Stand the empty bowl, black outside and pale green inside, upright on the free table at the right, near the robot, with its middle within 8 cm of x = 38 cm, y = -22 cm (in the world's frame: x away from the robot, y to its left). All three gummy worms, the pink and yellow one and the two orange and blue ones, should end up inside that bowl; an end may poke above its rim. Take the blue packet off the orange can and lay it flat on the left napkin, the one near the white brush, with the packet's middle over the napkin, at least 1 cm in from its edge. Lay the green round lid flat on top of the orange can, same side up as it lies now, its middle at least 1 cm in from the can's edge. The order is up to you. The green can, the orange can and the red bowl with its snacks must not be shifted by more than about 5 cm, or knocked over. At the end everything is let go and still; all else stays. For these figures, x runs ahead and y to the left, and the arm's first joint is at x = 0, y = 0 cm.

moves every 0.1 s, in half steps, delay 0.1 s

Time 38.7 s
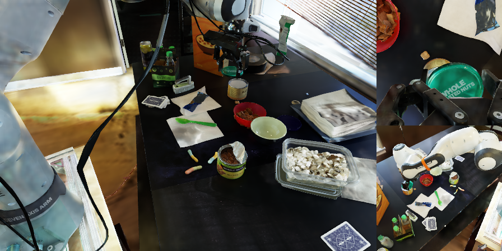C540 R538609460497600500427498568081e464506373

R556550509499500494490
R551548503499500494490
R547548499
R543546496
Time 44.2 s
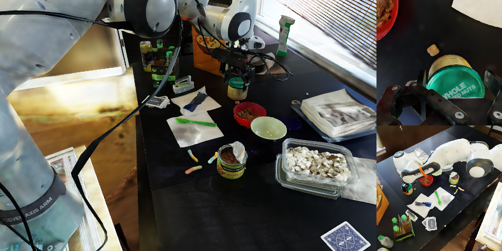C540 R546625462500600499426501568088e469521376

R493372463492488488500
R486388429490488489500
R482408399487488493500
R479434396488488495500
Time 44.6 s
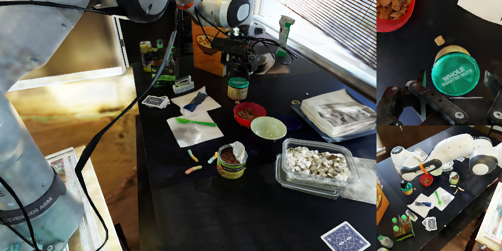C540 R548613461507600497424508564088e466513375

R477450388490488494500
R476458382490486494500
R474462374490486494500
R471462394493488495500
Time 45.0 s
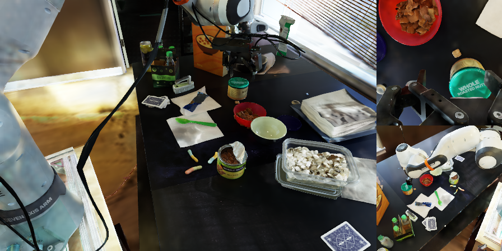C540 R549609449512599492422514561088e463503371

R470460392493488495500
R469458390493486495500
R470458380493486495500
R472460400495488496500
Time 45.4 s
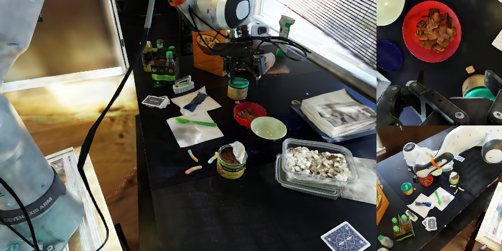C540 R550608435517598489420521556088e460494366

R470460396495488496500
R470462392495486494500
R470462383494486492500
R468464402495488496500
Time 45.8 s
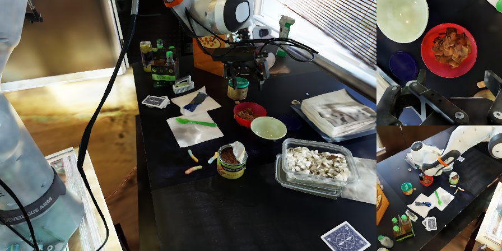C540 R550607424522597487419525553088e458488361

R465468405496488497500
R466472412496488497500
R468476415496490497500
R469476422496490497500
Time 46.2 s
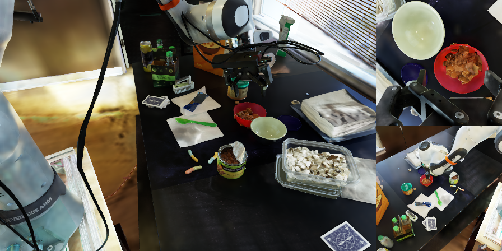C540 R550606413525596485418529549088e456483357

R470476432497492499500
R472480445500492500500
R472482454500494500500
R475484459
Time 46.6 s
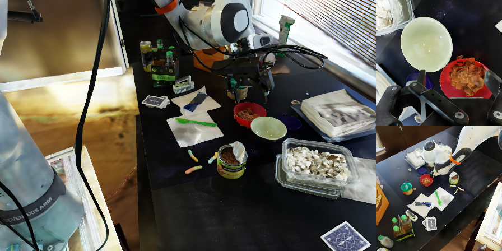C540 R550607406527595484418531548088e454481355

R474482466
R475484472
R475488477
R477490478
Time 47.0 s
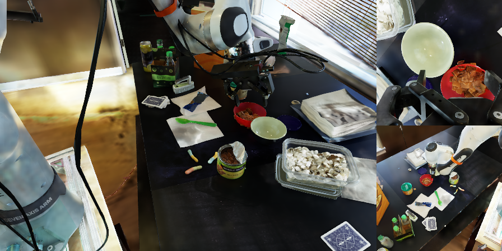C540 R549609404527595484418532547088e454480354

R477492478
R480488479
R481486480
R482484482
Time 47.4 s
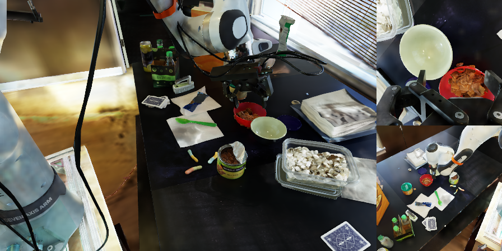C540 R549610403527595484417532546088e454480354

R483482484
R483482484
R483482484
R485482488
R487486493
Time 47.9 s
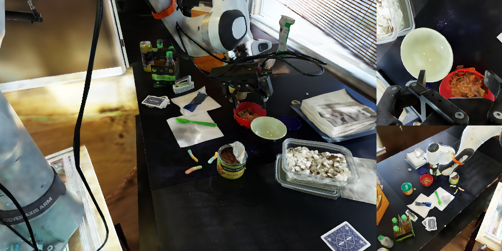C540 R548609401527595484417532546088e454479353

R491492500
R495498503
R499504503
R503506501
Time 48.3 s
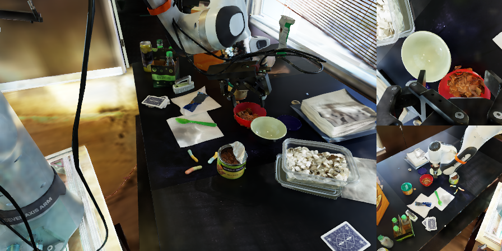C540 R546607401527595485417531546088e452477351

R504506500
R505504502
R505504502
R505504502
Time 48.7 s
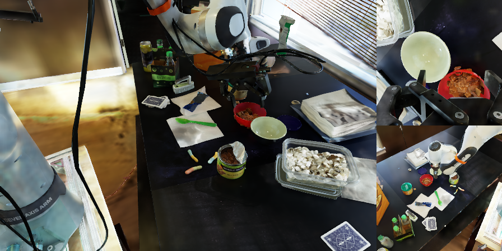C540 R546607401527595485417531546088e452477351

R504504503
R504504503
R504504503
R512526501500500500460
R519546497500500500460
R524560494500500500460
R527562495500500500460
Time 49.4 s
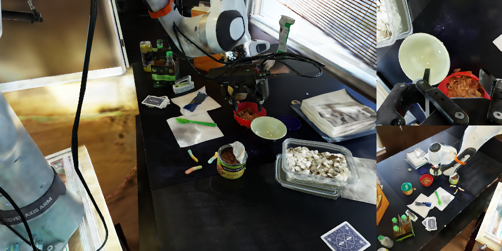C540 R546610400526595485416531546071e454479352

R528554497499500498470
R525534501501500497479
R522524504501500497488
R521518503
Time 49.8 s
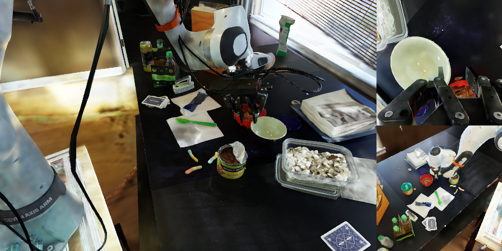C540 R548619399526595485416530546037e458483354

R521516501
R521516501
R518518500
R518518500
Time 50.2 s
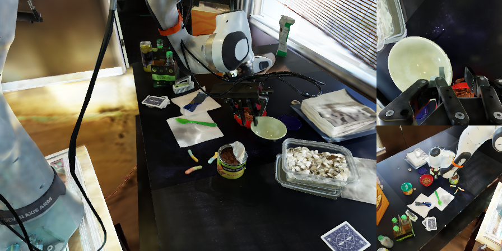C540 R549622398525596485416530546036e459485355

R518518500
R518512500
R516506501
R516500501
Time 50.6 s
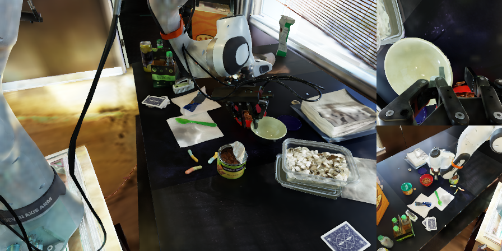C540 R549624398525596485416529546036e461486356

R514498502
R513496503
R508498503
hold
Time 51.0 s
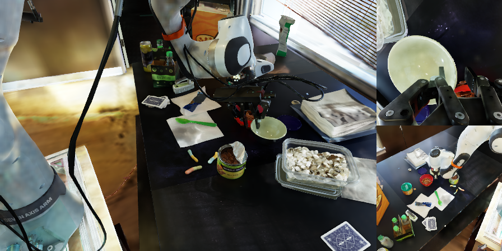C540 R551624398526595485416530546036e461487356

hold
hold
hold
hold
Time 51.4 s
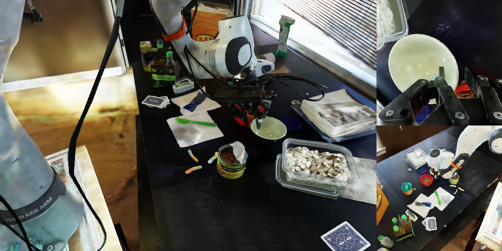C540 R552624398527595485416530545036e461487356

hold
R497500499500500500464
R497500499500502500464
R499500498500502500467
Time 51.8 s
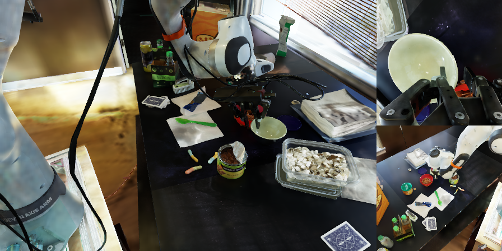C540 R551624399527595485416531545028e461487357

R499500498500500500476
R497500499500500500486
R497500499500500500494
R497500499500500500494
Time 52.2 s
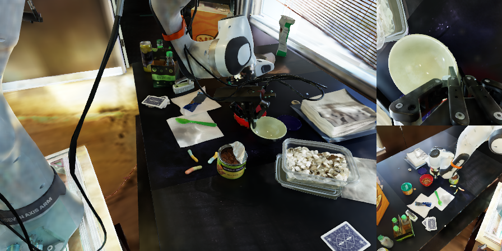C540 R551624398527595485417531546006e461486356

R497500499500500500494
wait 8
R497460499
R497420499
R496374497500506500494
R495336494498512501494
R484332481499518503494
R473344473500522504494
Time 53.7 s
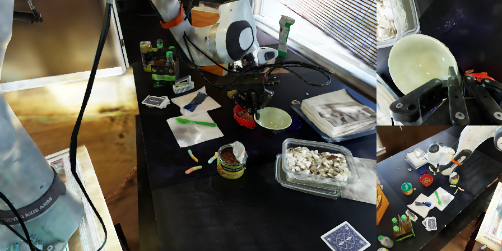C540 R553611398528595484419533548006e457482353

R460380453500524504494
R450414433501524506494
R441448415501524506494
R438468406501524506494
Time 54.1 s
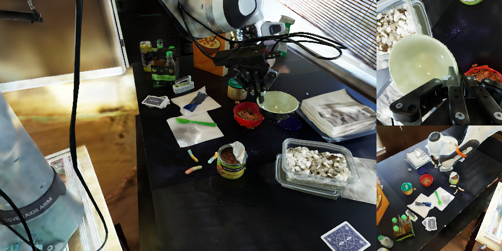C540 R551595393527594481424533557006e449474346

R437476402503524505494
R448478425502518504494
R450476424501516502494
R453474421503516501494
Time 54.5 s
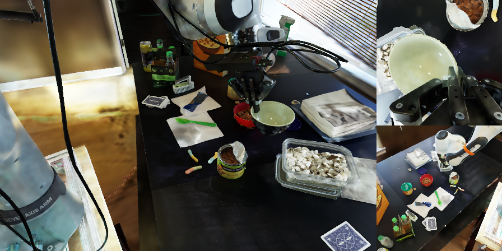C540 R544595380522595478431531565006e444470340

R450476411502518499494
R461476428502514499494
R460476426502516499494
R459476424504516498494
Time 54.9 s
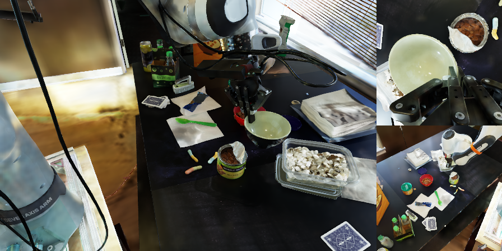C540 R539595369520595476436531570006e440467335

R456476414504520498494
R464476429504514498494
R463478427504514498494
R461480423503516496494
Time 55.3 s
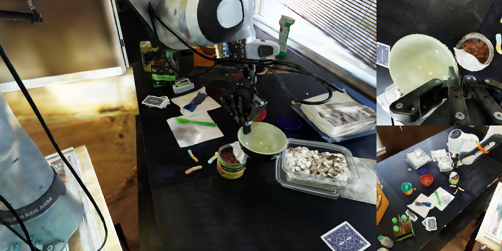C540 R533595358517595474443531576006e436465329

R459482415503518496494
R466482432503514496494
R466490432504516498494
R466500430504516498494
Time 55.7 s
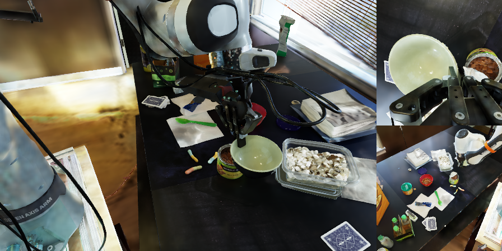C540 R528595346515595472451531581006e432463324

R465508426503518496494
R469528430503518496494
R473542442503520496494
R483560462503520496494
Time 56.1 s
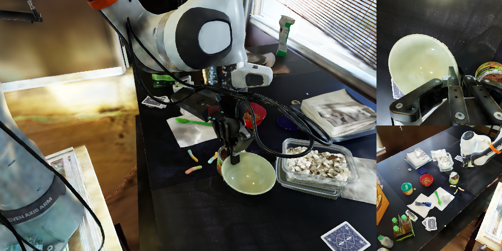C540 R523600337512595471458531585006e431463321

R494572479501520497494
R503578489499520498494
R510562493500514500494
R517554494500510500494
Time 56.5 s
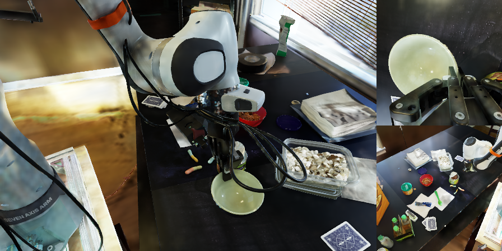C540 R519610334510595471467530589006e436464324

R523544493499508498494
R525536492499506498494
R528530493496506497494
R527524491
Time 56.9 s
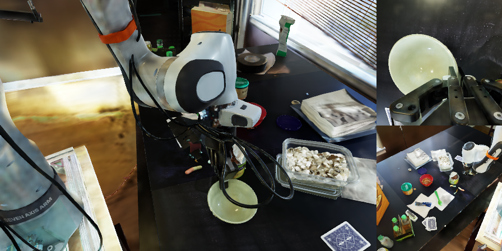C540 R518618334508595471470530591006e442466328

R528520493
R526516494
R524514494499502498494
R524514494
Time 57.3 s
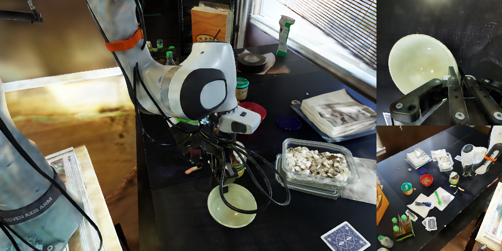C540 R518622334508595471472530591006e446468331

R524512494
R523506493
R523500493
R521500494
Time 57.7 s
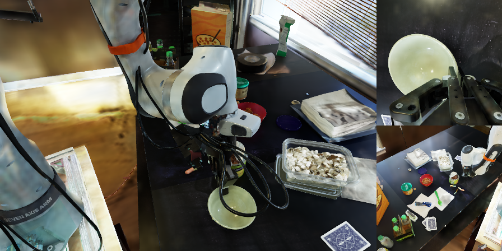C540 R519624334508595471472530591006e448469332

R521500494
R521500494
R519500493
R513500495
R506500499
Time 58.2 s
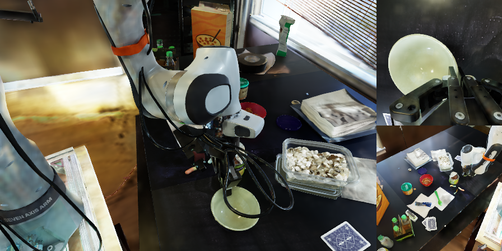C540 R521624333508595470473531591006e449470332

hold
R497500504
R496500502
R496500502
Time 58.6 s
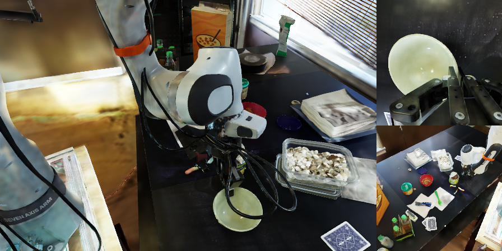C540 R522624333509595470473531591006e449470332

R496500502
R496500502
R496500502
R496500502
R496500502
R496500502500500500522
R496498502500500500522
R496498502500500500521
R496498497500502500512
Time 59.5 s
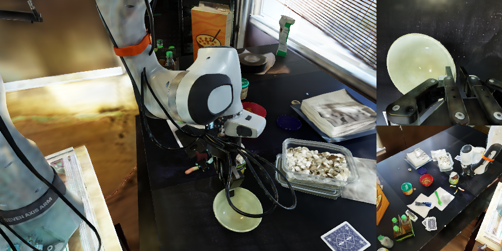C540 R522624334509595470472531591020e449470332

R497498495
R497498495
R497498495
R497498495
R497498495
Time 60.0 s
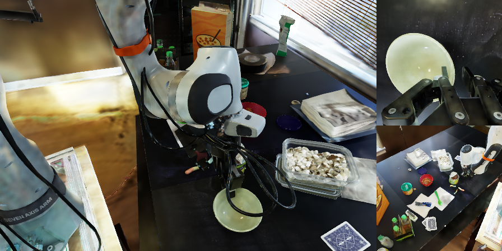C540 R522624334509595470472531591028e449470332

R496498497
R496498497
hold
hold
